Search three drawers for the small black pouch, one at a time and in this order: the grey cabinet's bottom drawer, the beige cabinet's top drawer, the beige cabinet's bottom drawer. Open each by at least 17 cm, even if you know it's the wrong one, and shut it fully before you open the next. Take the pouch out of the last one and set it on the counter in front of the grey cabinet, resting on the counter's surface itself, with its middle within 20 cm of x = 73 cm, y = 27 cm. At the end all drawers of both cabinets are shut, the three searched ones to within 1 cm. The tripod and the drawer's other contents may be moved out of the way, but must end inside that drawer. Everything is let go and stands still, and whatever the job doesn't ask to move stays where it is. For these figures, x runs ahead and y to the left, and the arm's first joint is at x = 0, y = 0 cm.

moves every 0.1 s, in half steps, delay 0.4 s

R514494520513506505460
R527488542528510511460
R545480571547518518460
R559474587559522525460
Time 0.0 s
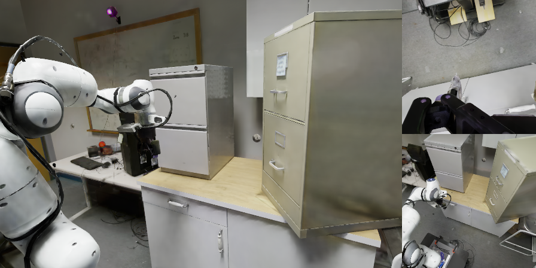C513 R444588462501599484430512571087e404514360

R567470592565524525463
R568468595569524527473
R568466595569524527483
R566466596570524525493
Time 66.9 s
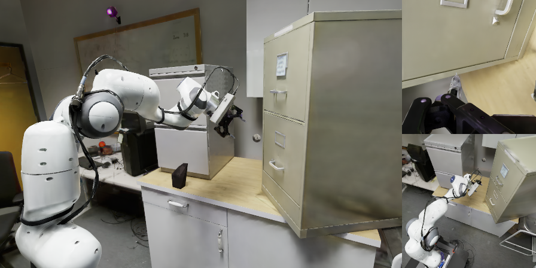C513 R547561492573565521439576477087e429520385

hold
hold
hold
hold
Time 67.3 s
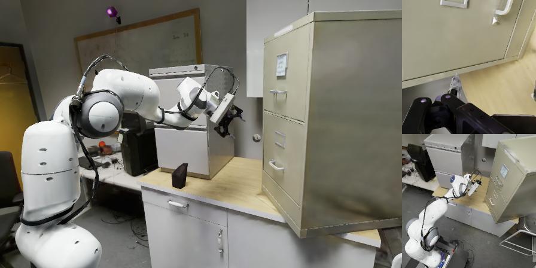C513 R547561492573565521439576477087e429520385

done
